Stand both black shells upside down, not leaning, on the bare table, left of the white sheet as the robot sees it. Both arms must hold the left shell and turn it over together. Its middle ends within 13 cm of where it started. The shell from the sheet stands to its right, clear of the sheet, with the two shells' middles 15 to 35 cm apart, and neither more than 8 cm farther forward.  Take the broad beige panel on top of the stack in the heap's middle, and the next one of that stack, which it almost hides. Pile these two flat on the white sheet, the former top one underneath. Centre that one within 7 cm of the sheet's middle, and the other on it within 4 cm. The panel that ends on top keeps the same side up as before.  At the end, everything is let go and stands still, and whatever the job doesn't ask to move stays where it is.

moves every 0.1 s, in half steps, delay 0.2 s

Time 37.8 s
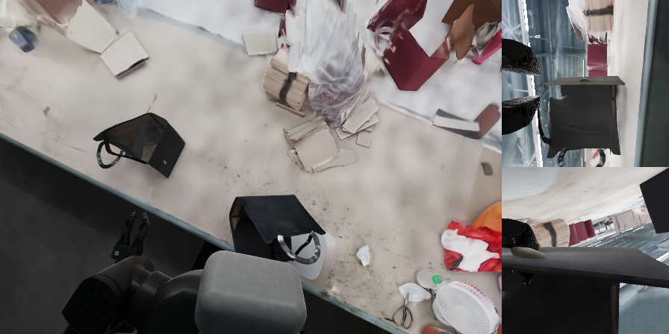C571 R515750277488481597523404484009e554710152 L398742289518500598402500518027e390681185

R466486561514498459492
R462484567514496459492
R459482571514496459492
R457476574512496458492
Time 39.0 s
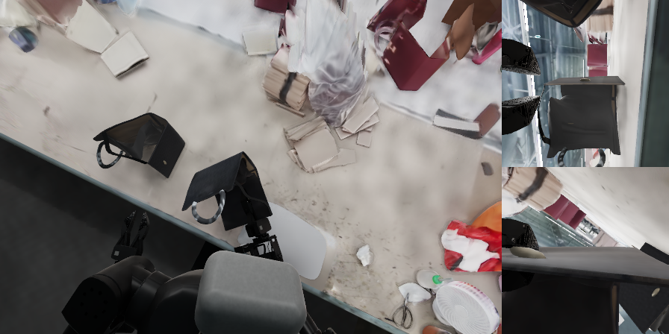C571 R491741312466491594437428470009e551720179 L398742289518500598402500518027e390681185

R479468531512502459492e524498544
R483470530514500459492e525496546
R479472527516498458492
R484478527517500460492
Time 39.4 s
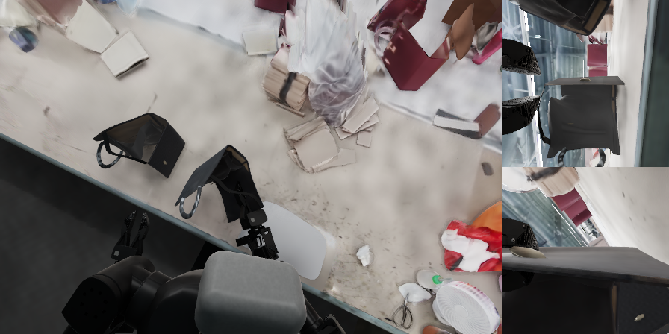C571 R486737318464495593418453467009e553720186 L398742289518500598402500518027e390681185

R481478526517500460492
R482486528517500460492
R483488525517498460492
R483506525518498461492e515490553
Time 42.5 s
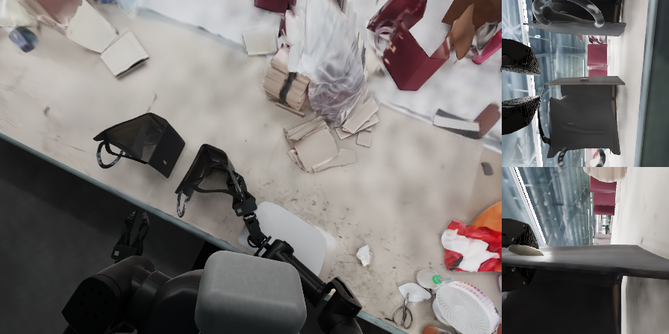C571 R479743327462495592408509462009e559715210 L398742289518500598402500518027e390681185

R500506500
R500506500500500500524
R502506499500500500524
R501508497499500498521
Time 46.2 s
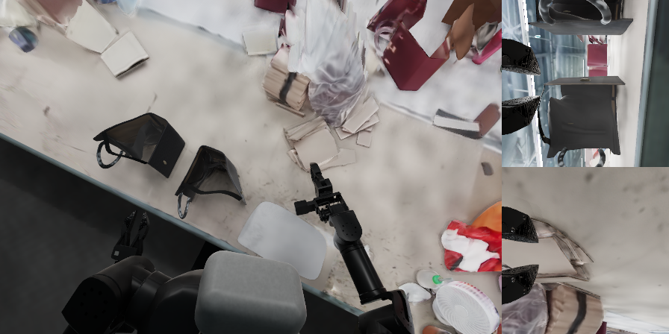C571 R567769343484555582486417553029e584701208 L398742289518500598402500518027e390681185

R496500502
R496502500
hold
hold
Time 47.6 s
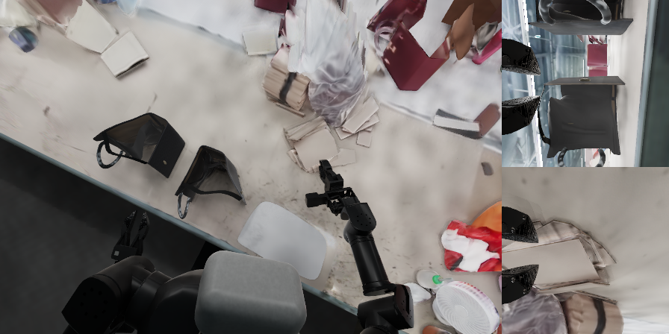C571 R573772345486556581490417555029e583700213 L398742289518500598402500518027e390681185

R505506502
R503506503501500502500
R505506502
R507508501
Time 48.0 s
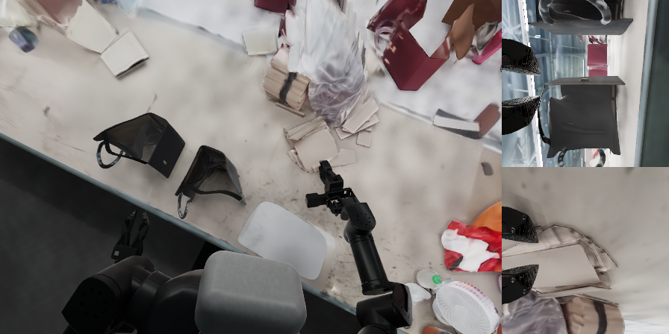C571 R573774346486556582490417555029e582700214 L398742289518500598402500518027e390681185

R503506503
R499504503
R501502502
R503502501
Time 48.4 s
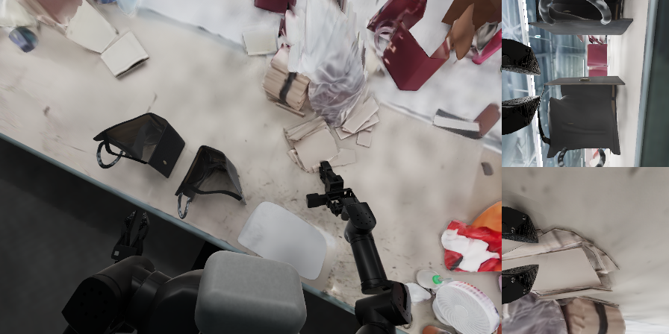C571 R574775346486556582491417555029e582700215 L398742289518500598402500518027e390681185

R503504501
R500500500
hold
hold
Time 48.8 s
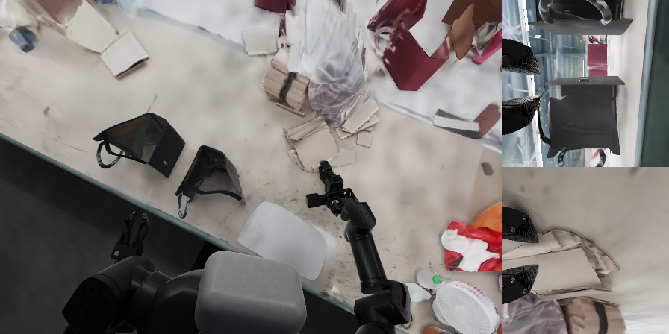C571 R574775346485556582491417555029e581700216 L398742289518500598402500518027e390681185

hold
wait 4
R501498506
R500496511
R500496515
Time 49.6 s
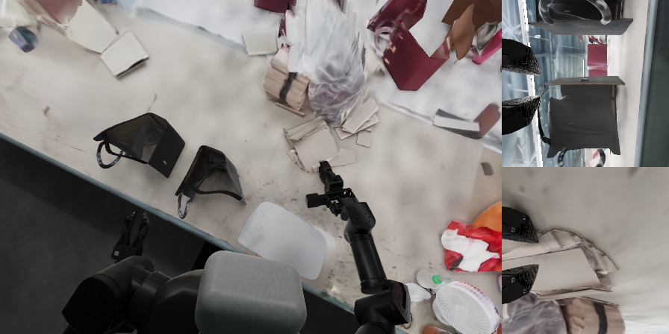C571 R574775346486556582491417555029e581700216 L398742289518500598402500518027e390681185

R500498515
R500500511
R500498509
R497498508
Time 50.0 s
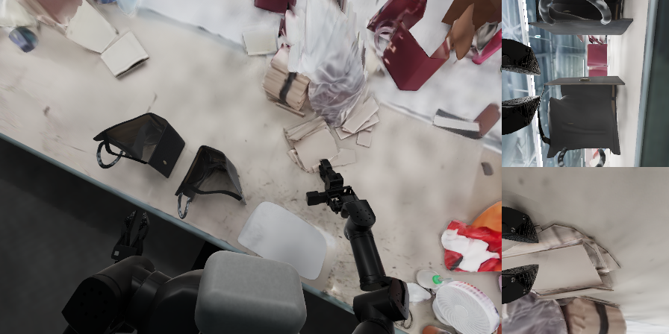C571 R574775348486556581491417555029e580700218 L398742289518500598402500518027e390681185

R496496506502500499495
R497498503502500499495
R497498503500498500490
R498500501500498500490
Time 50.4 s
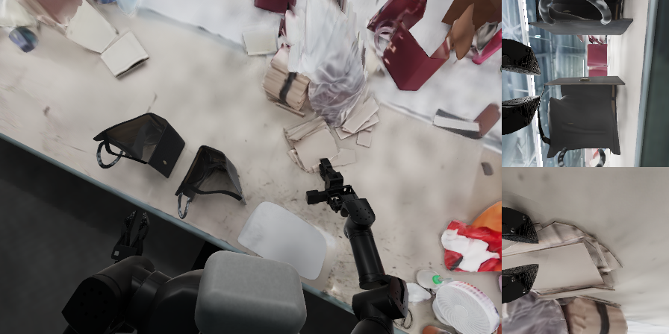C571 R574775349486556582490417555026e580700219 L398742289518500598402500518027e390681185

R499498503500500500490
R499498503500500500490
R496500502500500500492
R498500501500500500493
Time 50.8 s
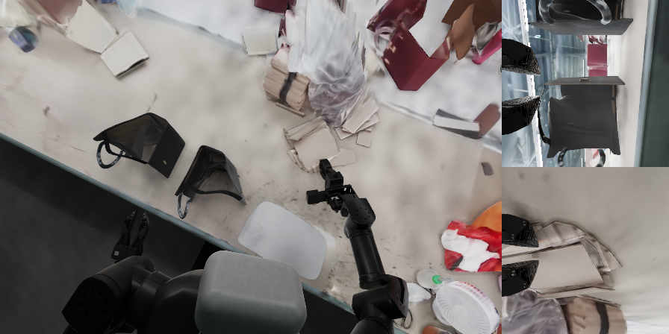C571 R574775349486556582490417555014e580700219 L398742289518500598402500518027e390681185

R500500500500500500494
R500500500500500500495
R500500500500500500495
R500500500500500500505
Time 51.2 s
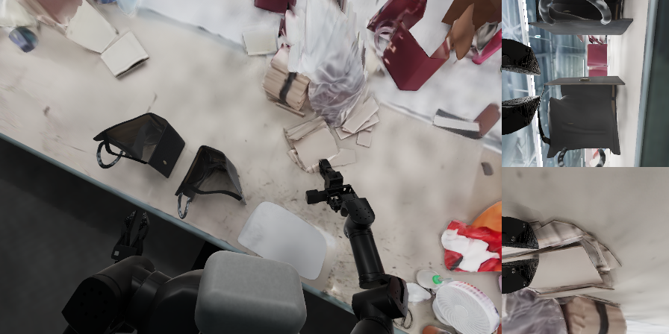C571 R574775349486556582490417555013e580700219 L398742289518500598402500518027e390681185

hold
hold
hold
R500500500500500500516
R500500500500500500515
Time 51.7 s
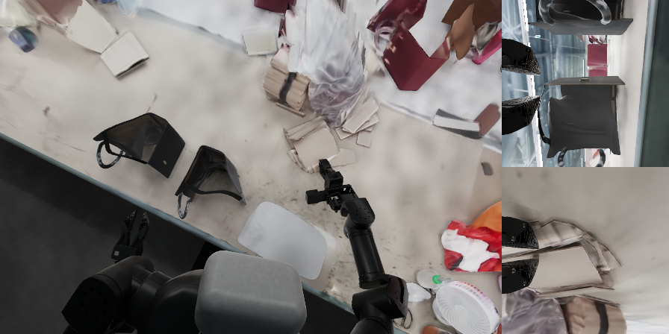C571 R574775349486556582490417555013e580700219 L398742289518500598402500518027e390681185

R500500500500500500512
R500500500500500500505
hold
hold
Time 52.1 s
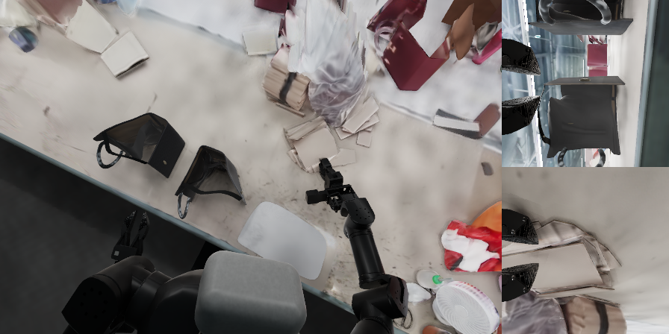C571 R574775349486556582490417555026e580700219 L398742289518500598402500518027e390681185

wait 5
R500502500
R500504500
R502504499
hold
R500502500
R500504500
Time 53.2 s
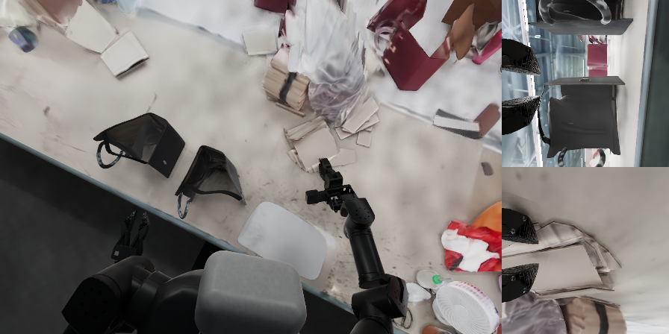C571 R574776349486556582490417555026e580700219 L398742289518500598402500518027e390681185

R500504500
R500500500
hold
hold
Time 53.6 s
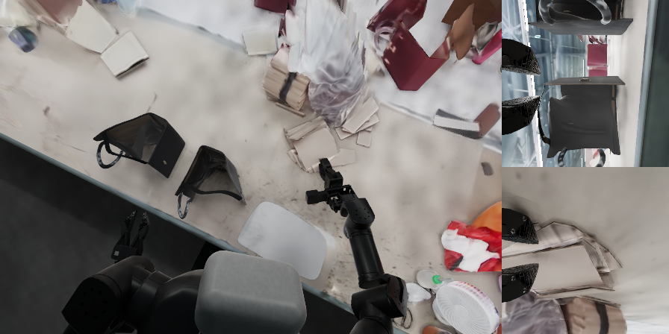C571 R574776349486556582490417555026e580700220 L398742289518500598402500518027e390681185

hold
R499500503
R498498505
R497498508
R495498509
R496500506
R497500503
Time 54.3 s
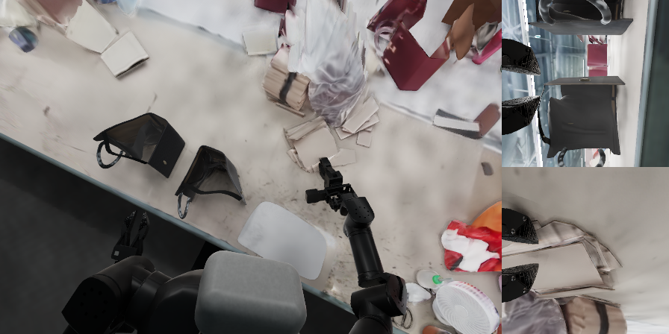C571 R574775350486556582490417555026e579699221 L398742289518500598402500518027e390681185

R501500502500498500495
R501500502500498500495
R503500501500500500490
R501498502500500500490
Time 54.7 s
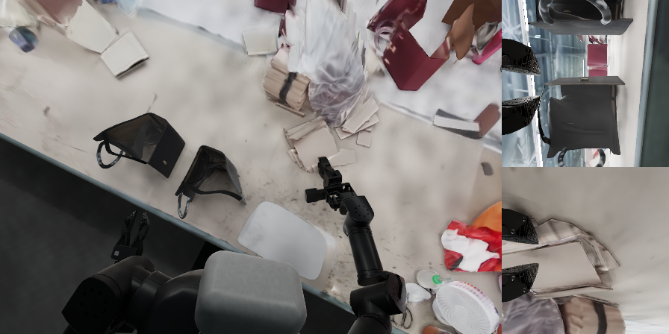C571 R573776351485556581490417555024e579699221 L398742289518500598402500518027e390681185

R499498503500500500490
R498498501500500500491
R498500501500500500492
R500500500500500500495
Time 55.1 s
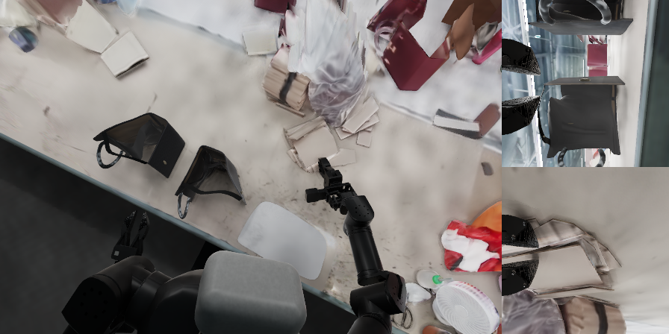C571 R573775351485556581490417555015e579699222 L398742289518500598402500518027e390681185

R502502499500500500495
R502502499500500500505
hold
hold
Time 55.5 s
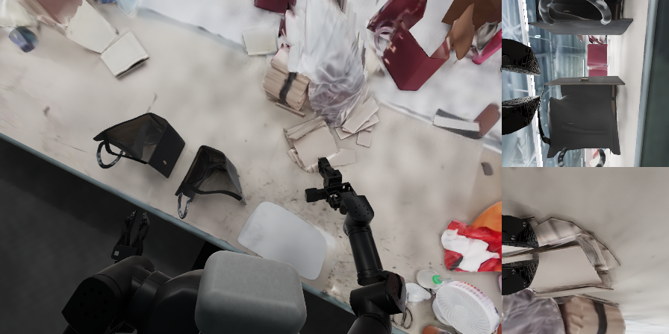C571 R573775351485556582490417555015e579699222 L398742289518500598402500518027e390681185

hold
R503496497510500502500
R506492493520500504500
R508492483522500505500
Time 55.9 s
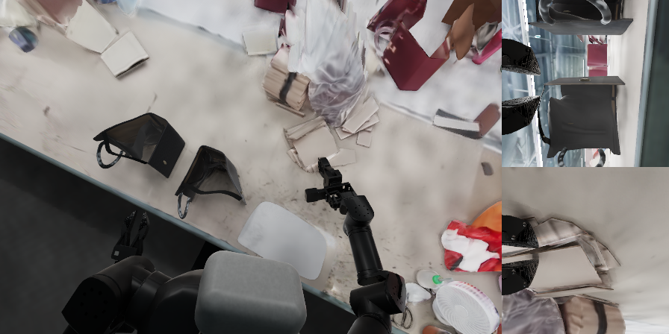C571 R573774352485553583490415552015e579700221 L398742289518500598402500518027e390681185

R511490480521502504500
R512482477519502503505
R510474474517500503500
R517466468512500501505
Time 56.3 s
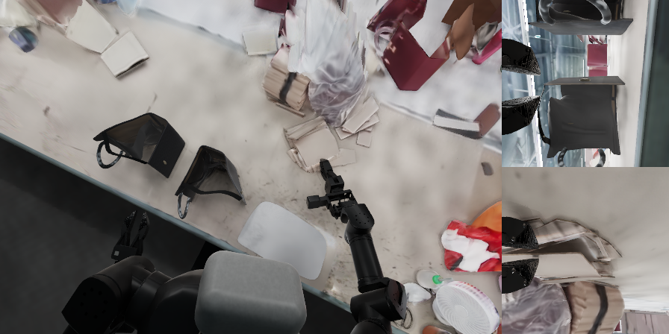C571 R575772348484540590493408539012e580701215 L398742289518500598402500518027e390681185

R519464463507500501500
R508476479503500501505
R501492493
R494496501
